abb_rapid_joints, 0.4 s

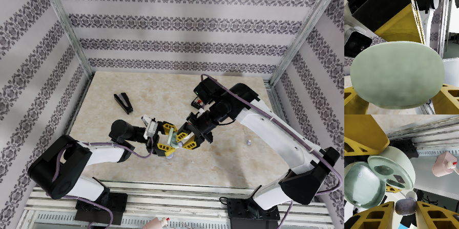R joints 43 89 96 -79 -44 73, 147 -7 293, -32 65 -69, -48 -74 -47, 20. L joints -28 84 24 81 69 -20, 170 20 258, -20 -97 12, -98 20 -1, 58. Camera -122 17 837, 57 2 -82, 5 -100 1
T_ROB_R: MoveAbsJ [42.9,89.4,95.7,-79.4,-44.1,73.2], vmax, fine, tool0;
T_ROB_R: g_MoveTo 19.6;
T_ROB_L: MoveAbsJ [-27.8,83.8,24.5,81.3,69.4,-19.6], vmax, fine, tool0;
T_ROB_L: g_MoveTo 57.6;

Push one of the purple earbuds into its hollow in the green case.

T_ROB_R: MoveAbsJ [42.6,90.4,97.5,-76.9,-43.9,72.8], vmax, fine, tool0;
T_ROB_R: g_MoveTo 17.0;
T_ROB_L: MoveAbsJ [-27.9,83.8,24.4,81.0,69.4,-19.6], vmax, fine, tool0;
T_ROB_L: g_MoveTo 50.8;
